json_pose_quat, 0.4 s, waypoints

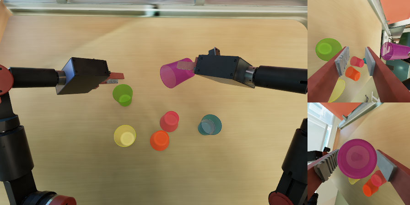R 546 -61 273, 48 63 -61, 15 -75 -65, 58. L 550 152 203, 32 -71 -62, 2 -65 76, 28. Camera 297 60 682, 34 -5 -94, -2 -100 4
{"right": {"position": [0.546, -0.061, 0.273], "rotation": [0.355, -0.898, 0.019, -0.261], "gripper": 0.058}, "left": {"position": [0.550, 0.152, 0.203], "rotation": [0.409, 0.898, 0.078, 0.143], "gripper": 0.028}}

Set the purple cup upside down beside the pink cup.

{"right": {"position": [0.537, -0.072, 0.204], "rotation": [0.156, -0.956, -0.016, -0.246], "gripper": 0.017}, "left": {"position": [0.545, 0.173, 0.167], "rotation": [0.210, 0.968, 0.034, 0.131]}}
